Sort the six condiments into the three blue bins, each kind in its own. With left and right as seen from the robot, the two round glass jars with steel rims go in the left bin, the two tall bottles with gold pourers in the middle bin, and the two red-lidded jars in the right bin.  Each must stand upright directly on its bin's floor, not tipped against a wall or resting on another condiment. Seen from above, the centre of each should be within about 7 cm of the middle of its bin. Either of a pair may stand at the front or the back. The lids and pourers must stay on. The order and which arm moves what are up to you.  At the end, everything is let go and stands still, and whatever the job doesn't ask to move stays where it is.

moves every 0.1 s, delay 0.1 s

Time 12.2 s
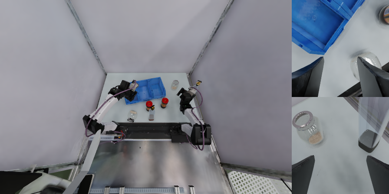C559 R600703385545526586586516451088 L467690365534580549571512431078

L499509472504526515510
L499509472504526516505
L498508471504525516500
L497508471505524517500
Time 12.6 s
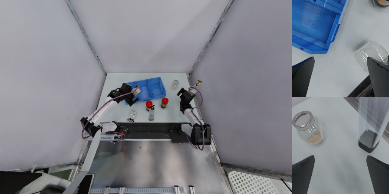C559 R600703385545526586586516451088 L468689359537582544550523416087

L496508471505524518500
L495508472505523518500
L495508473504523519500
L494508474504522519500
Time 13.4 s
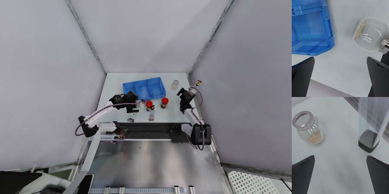C559 R600703385545526586586516451088 L471690343530588537499539408087

L492506482506521518500
L492508483506521519500
L492510484506521519500
L492512485506521520500
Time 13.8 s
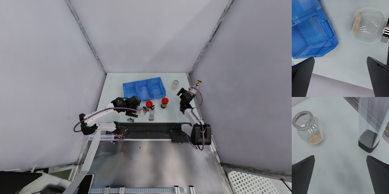C559 R600703385545526586586516451088 L471690338526590536473542413087

L491515486506521520500
L491517487505521521500
L490519487505522522500
L491519488505522522500
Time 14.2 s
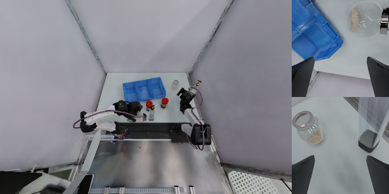C559 R600703385545526586586516451088 L472693333520591535448541425087

L490521488505522522500
L490521489506522522500
L489521490506522522500
L489520491506523522500
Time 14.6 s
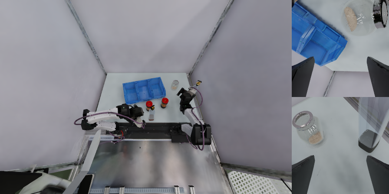C559 R600703385545526586586516451088 L472696329515592535429535438087

L488520492506522522500
L488520492506522522500
L487521492505523523500
L486522493505523523500
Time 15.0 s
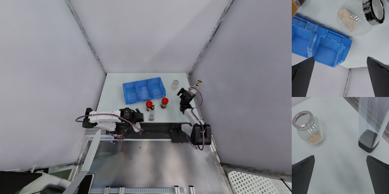C559 R600703385545526586586516451088 L472700326509593537414525456087

L485522493505523523500
L485522494506524523500
L485522494506524523500
L483521495506524523500
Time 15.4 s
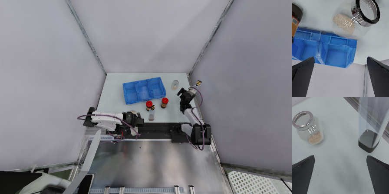C559 R600703385545526586586516451088 L471706322502592538403510480087

L482521496506523523500
L481521496505523523500
L481520498505522523500
L481519499505520521500
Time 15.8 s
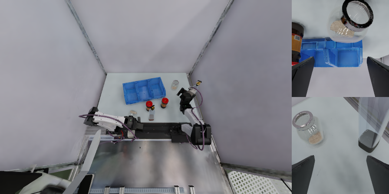C559 R600703385545526586586516451088 L469712320496591541400496500087

L482516500505518519500
L484511502505513515500
L485510503504511514500
L485510503504511514500
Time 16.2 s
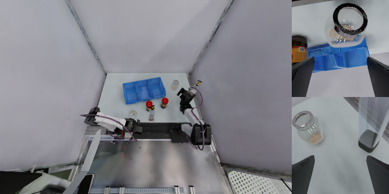C559 R600703385545526586586516451088 L468714319494590542401488510087

L483512502504512515500
L483512502505513515500
L484511503504511514500
L486508504504508511500
